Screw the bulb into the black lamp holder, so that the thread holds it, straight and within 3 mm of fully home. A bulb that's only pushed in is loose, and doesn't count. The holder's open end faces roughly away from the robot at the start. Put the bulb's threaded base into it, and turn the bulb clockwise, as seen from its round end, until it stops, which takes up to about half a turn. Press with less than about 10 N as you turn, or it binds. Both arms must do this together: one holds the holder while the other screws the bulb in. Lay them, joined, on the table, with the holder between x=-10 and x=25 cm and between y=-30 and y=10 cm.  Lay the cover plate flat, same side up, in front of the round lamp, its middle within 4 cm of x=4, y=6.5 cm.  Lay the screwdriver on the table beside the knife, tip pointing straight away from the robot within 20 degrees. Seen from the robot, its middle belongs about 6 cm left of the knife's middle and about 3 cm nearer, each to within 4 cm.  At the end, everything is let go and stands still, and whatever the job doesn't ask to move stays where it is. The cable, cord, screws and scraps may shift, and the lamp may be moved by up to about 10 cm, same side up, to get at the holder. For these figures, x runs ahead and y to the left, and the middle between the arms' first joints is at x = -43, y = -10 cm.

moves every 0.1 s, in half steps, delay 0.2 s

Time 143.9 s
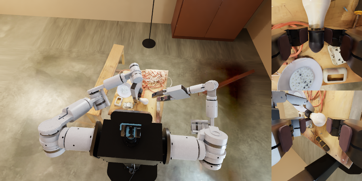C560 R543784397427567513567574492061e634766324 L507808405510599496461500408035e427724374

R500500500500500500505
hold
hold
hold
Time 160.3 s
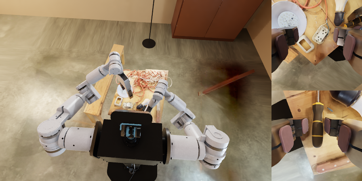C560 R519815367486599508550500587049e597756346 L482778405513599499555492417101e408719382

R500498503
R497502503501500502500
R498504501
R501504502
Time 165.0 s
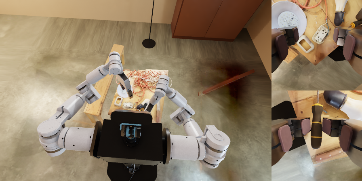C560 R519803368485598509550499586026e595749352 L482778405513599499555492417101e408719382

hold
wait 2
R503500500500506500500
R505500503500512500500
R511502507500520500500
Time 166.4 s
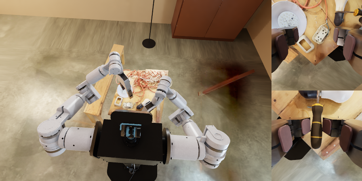C560 R527803372491598515585499553026e593751350 L482778405513599499555492417101e408719382

R519504510500536500500
R519504510500536500500
R519504510500536500500
R518504509500534500500e503496503
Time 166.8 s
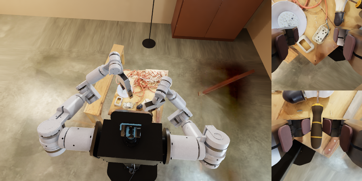C560 R531804375496598517596499527026e591753349 L482778405513599499555492417101e408719382

R518504509500536500500e507494505
R519508510500528500500
R514512507500520500500
R509518505500510500500
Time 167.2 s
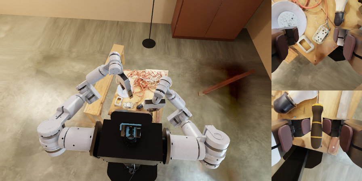C560 R534804376500598518600500501026e591753349 L482778405513599499555492417101e408719382

R507524502
R507526502e527502498
R507526502e527500501
R508524501
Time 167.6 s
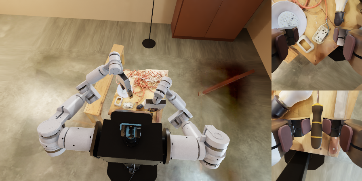C560 R536809377501598517600500494026e593755347 L482778405513599499555492417101e408719382

R504522502
R503518500
R502516499
R500512500
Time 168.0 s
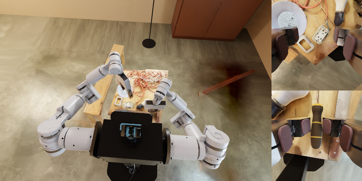C560 R537813378501598517600500494026e597756346 L482778405513599499555492417101e408719382

R502506499e509494505
R500502500500502500513e509492508
R500500500500502500513
R500498500500500500511
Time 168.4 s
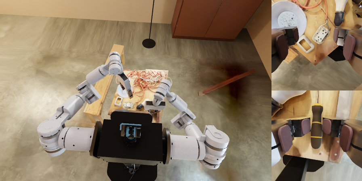C560 R537816378501598517600500494032e598756346 L482778405513599499555492417101e408719382

R500498500500500500514
R500492500
R500486500500500500505
R498484501
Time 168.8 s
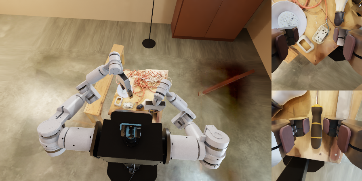C560 R537815378501598518600500493044e598756346 L482778405513599499555492417101e408719382

R498484501
R501468504500500500522
R502452506500500500523
R504436515500500500534
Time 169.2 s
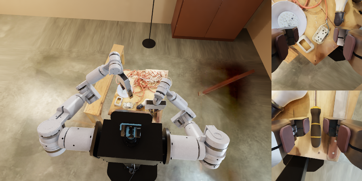C560 R538812378502598518600499493053e598753348 L482778405513599499555492417101e408719382

R506426523500500500530
R508424529501500502516
R510428531501500502506
R507448525
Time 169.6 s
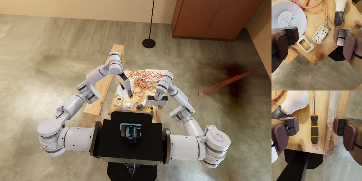C560 R540798381502599517600499493098e595745354 L482778405513599499555492417101e408719382

R503468516
R501486507e487494503
R500496500e489504499
hold
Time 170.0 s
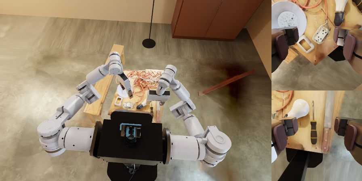C560 R541789386502598517600500493101e594739358 L482778405513599499555492417101e408719382

hold
hold
hold
hold
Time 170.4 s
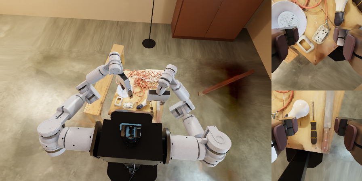C560 R541788386502598517600500493101e593739358 L482778405513599499555492417101e408719382

hold
hold
hold
hold
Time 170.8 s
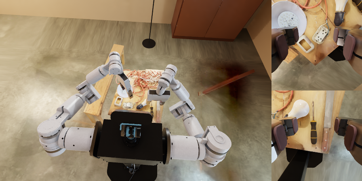C560 R541788386502598517600500493101e593739358 L482778405513599499555492417101e408719382

hold
hold
hold
hold
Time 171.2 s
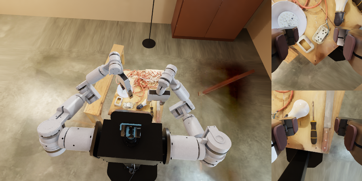C560 R541788386502598517600500493101e593739358 L482778405513599499555492417101e408719382

done
